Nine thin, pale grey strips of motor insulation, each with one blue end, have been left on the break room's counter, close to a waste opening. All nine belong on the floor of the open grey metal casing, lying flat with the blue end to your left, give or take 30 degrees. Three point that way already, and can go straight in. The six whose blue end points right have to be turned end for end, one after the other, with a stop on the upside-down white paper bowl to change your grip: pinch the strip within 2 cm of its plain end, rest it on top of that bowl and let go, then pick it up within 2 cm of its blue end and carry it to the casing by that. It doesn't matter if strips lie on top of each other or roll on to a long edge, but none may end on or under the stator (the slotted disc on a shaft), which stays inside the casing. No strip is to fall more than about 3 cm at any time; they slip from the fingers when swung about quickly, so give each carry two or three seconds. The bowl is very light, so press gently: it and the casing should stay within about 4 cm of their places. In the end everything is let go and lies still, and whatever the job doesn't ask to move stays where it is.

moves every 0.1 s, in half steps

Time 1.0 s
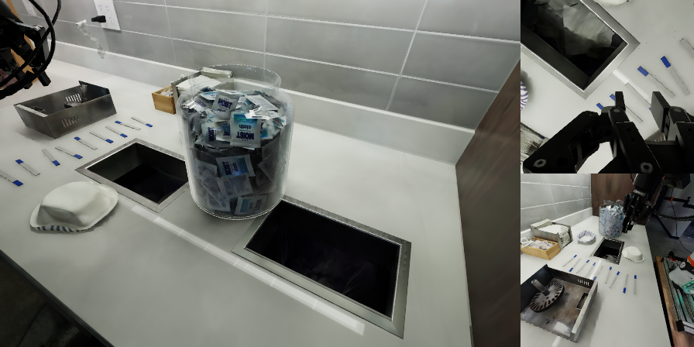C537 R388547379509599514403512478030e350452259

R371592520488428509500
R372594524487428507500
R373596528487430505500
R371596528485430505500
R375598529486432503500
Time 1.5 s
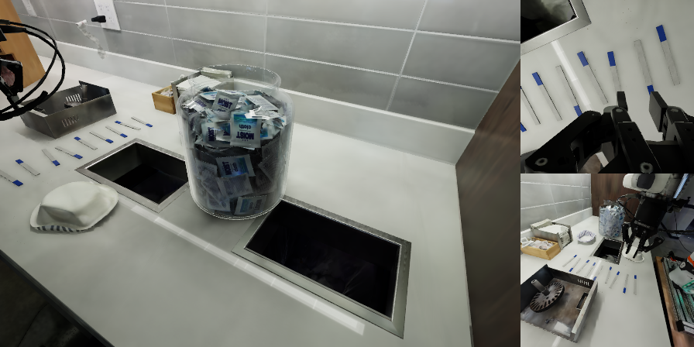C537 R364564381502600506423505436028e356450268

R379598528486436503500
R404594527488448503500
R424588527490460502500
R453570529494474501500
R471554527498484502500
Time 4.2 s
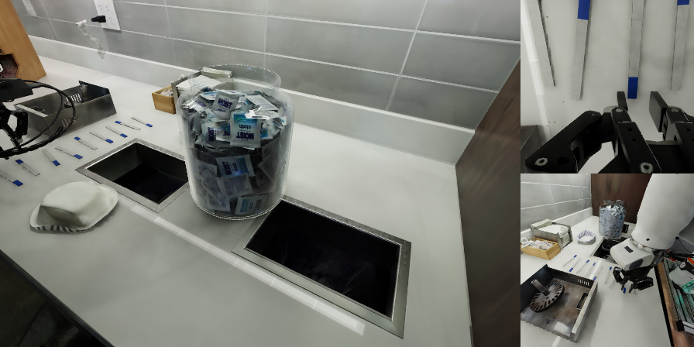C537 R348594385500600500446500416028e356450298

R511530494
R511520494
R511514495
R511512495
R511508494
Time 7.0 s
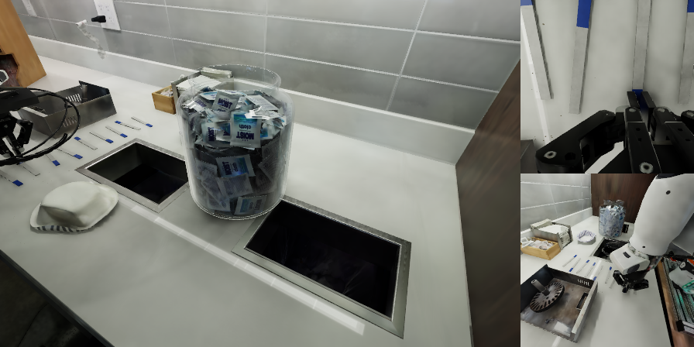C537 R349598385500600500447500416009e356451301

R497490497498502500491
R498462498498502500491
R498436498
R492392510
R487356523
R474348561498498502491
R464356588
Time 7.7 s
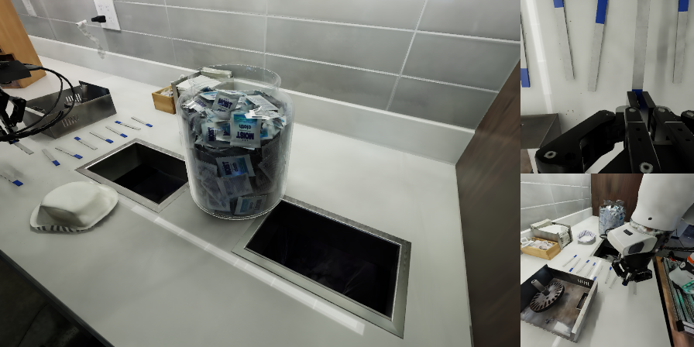C537 R350582389501600501446502416009e356450293

R450398619495494503491
R439438642493492504491
R432474658491492504491
R431498671489492505491
R430506677487492505491
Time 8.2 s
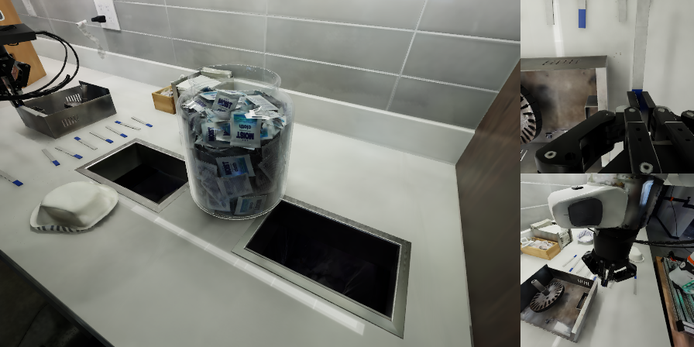C537 R344571413500600502449502414009e355452305

R431506681487492505491
R433502670489492505491
R436498657489494505491
R443494623490494502491
R449490595492496502491
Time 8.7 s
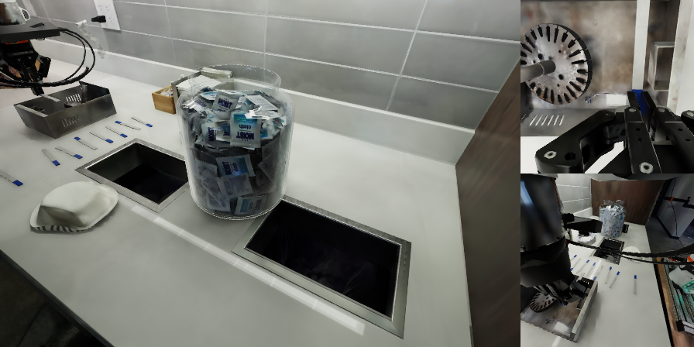C537 R339574439499600499451499413009e354463328

R456486561492496502491
R461482535493498504491
R465480518495498503491
R467478509495498503491
R466478505495498503491
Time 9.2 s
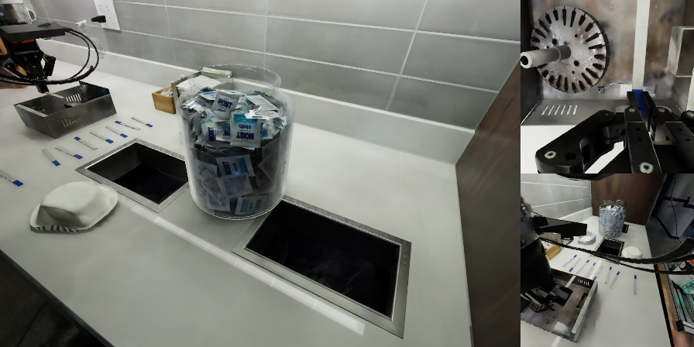C537 R337574444499600498452498412009e354467334

R468478505495498503491
R471482506
R480488504
R488494503
R496500501
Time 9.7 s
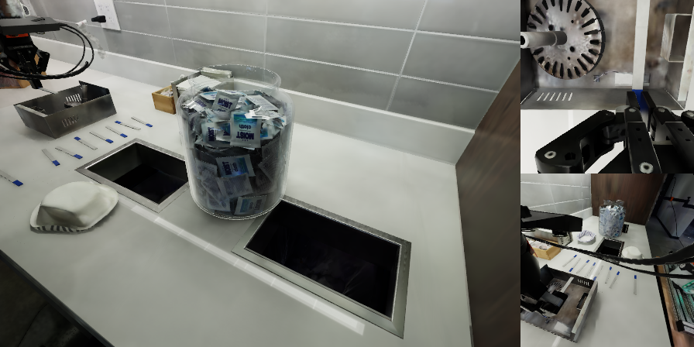C537 R334572445499600496454496411009e353468334

hold
hold
hold
hold
hold
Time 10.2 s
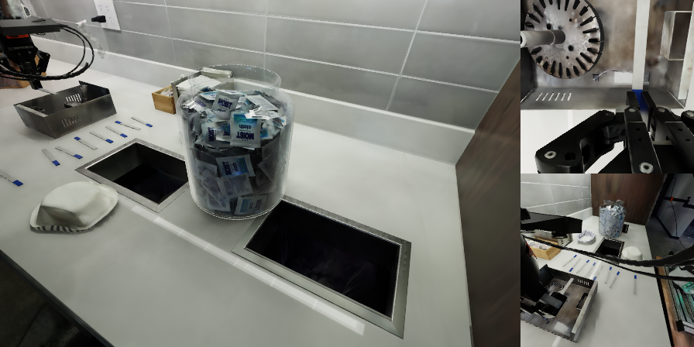C537 R333572445498600496453496412009e353469335

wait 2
R504504501
R505510503
R505536505
R504562507
R504584507
R502596510
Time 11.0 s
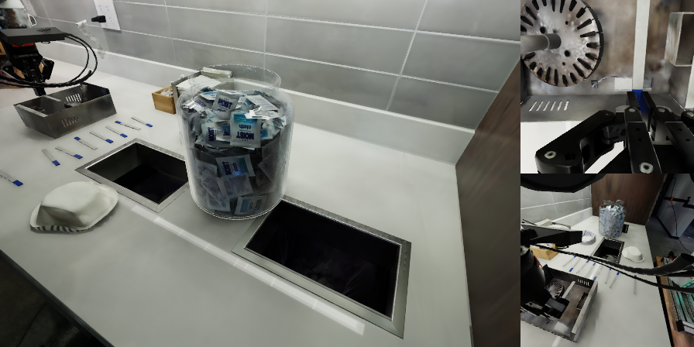C537 R334579445498600494452494412009e353471337

R502580508
R504558507
R503530505506500499491
R503512505506500499491
R503504505508500498491
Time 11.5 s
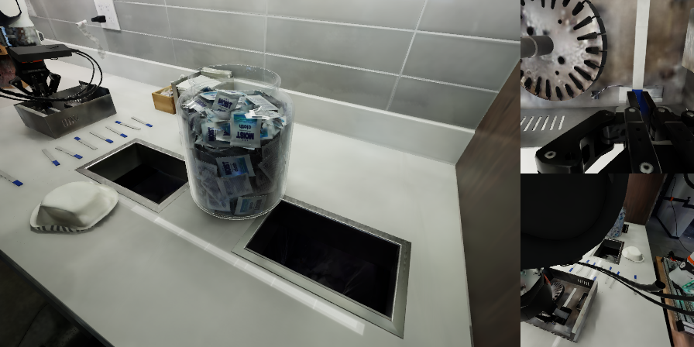C537 R333588445497600493452493413009e353474341

R503502505508498498491
R505502503505498497491
R504504501505498497491
R504504499
R505502497
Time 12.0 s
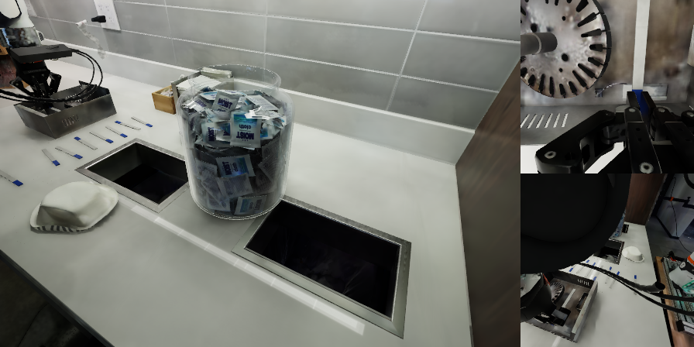C537 R333588446497600496452495412009e353474341

R505500497
R503496495
R503494495
R501494496
R500496498
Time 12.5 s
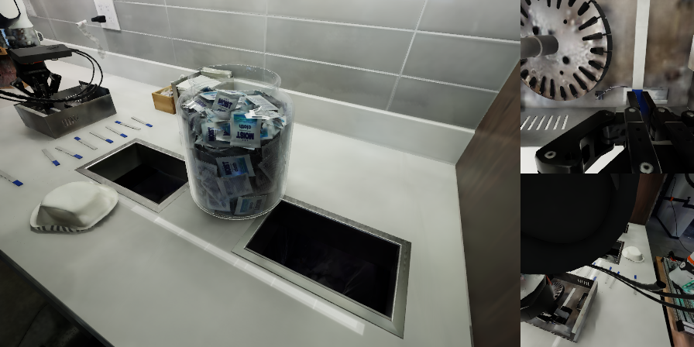C537 R334588446498600496453496412009e353474340

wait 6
R500504502
R500508502
R500518500
R500530502
R498540502
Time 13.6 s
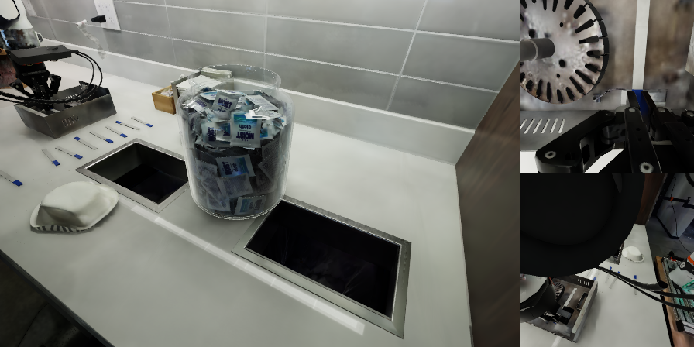C537 R334589445499600496453496412009e353474340

R497546507
R497546507
R498544509
R498532509
R498522511
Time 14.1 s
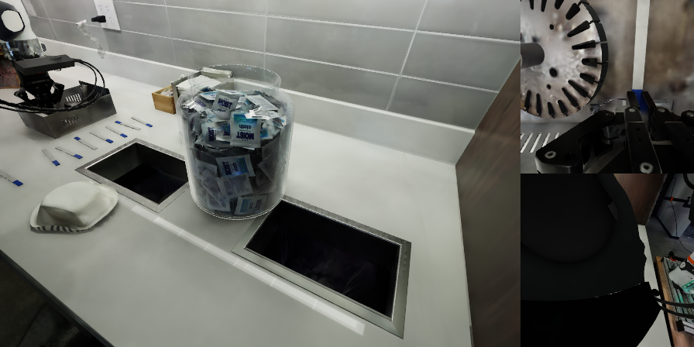C537 R334595444499600496453496412009e353476342

R498514511
R498510511
R498508511
R498508511
R498508509500500502514
R498508509500500502509
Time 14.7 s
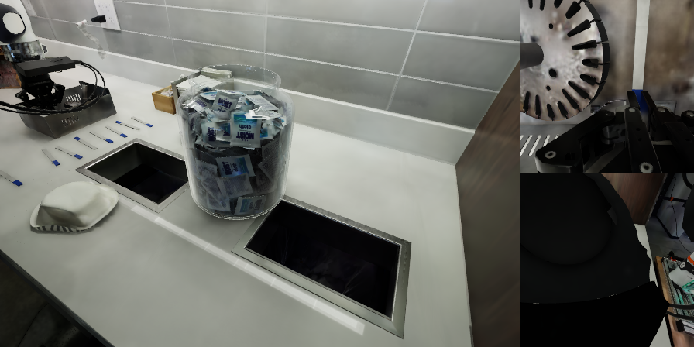C537 R334596445499600496453496412013e353476342

R498504509500500500509
R500500508
R499478506
R498458502
R500418498
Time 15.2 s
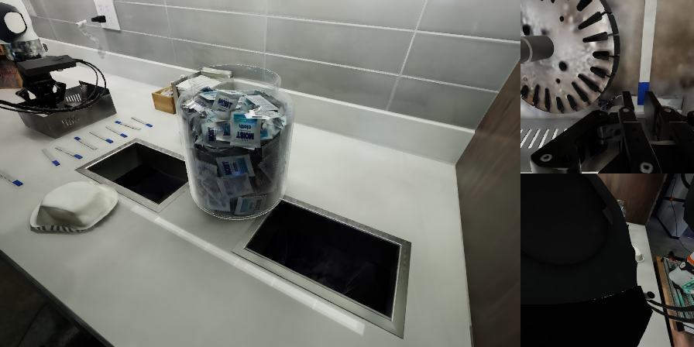C537 R334595447498600498452497412018e353476342

R500382490
R500362482
R499356476
R508390463494502501500
R520426451494502501500
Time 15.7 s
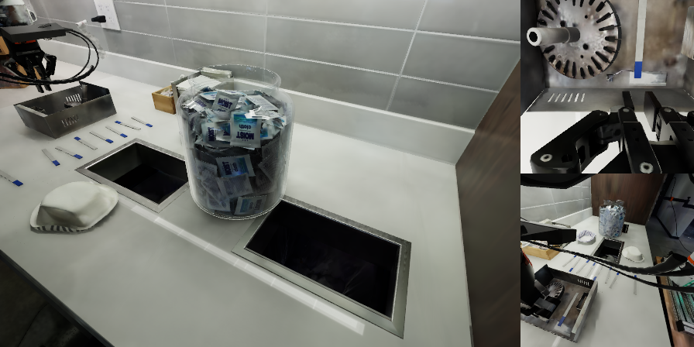C537 R335574449500600499452499412018e354470337

R547462426494504501500
R570484401495506503500
R599494372497508503511
R615492354498508502511
R620500345503506503508
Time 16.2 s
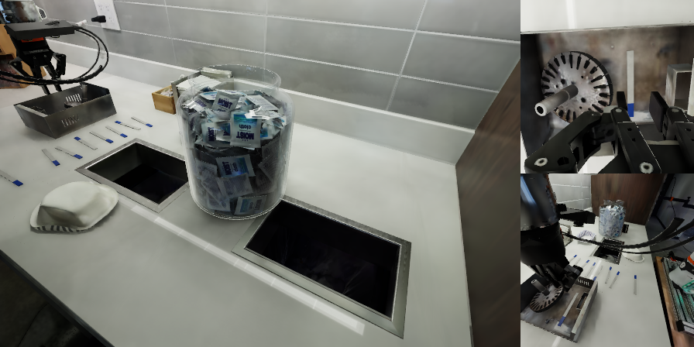C537 R351573437501600498447499415029e358463328

R615510342503506503500
R592532357503504503500
R569550374503504503500
R537556406503502505500
R516556431503500505500
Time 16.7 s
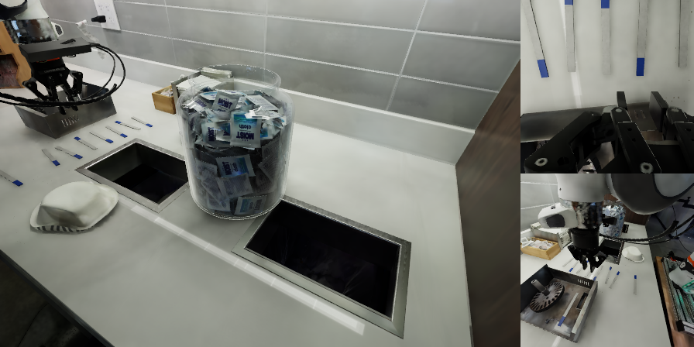C537 R369580420502600499443500418028e361457317

R500538453501498506500
R495522466501496506500
R494508475501496506500
R493502479501496506500
R494500481501498506500
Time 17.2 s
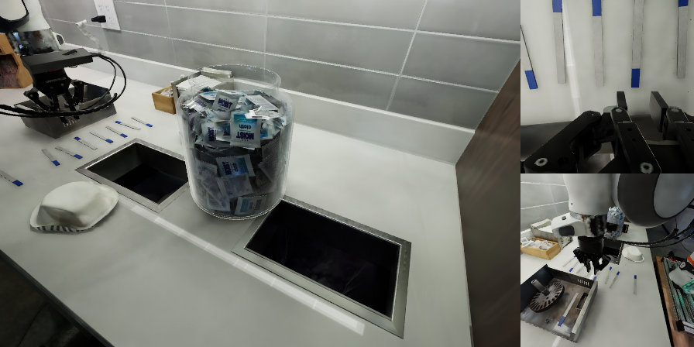C537 R369584417502600499443501418028e361457316

R493500479
R495500479
R498498480
R499496484
R498492490
